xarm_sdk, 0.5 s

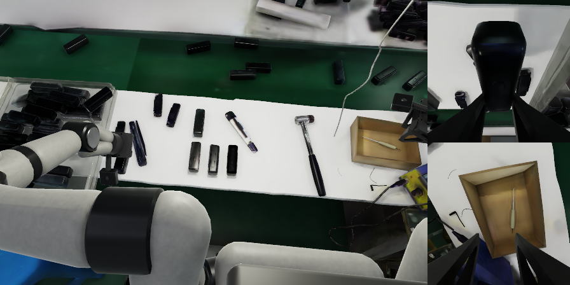R 449 -392 155, 8 19 -98, 95 -33 1, 45. L 354 402 89, 36 0 -93, -2 100 -1, 31. Camera 5 99 878, 44 5 -90, 10 -99 0
right.set_servo_cartesian([449.1, -392.0, 155.1, 179.3, -11.8, 71.2])
right.set_gripper_position(421)
left.set_servo_cartesian([353.5, 402.2, 88.8, -179.5, 20.8, -178.9])
left.set_gripper_position(295)

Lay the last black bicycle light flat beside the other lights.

right.set_servo_cartesian([449.2, -392.3, 155.2, 179.2, -11.7, 71.2])
right.set_gripper_position(428)
left.set_servo_cartesian([397.8, 275.9, 70.8, -180.0, 21.4, -178.5])
left.set_gripper_position(170)
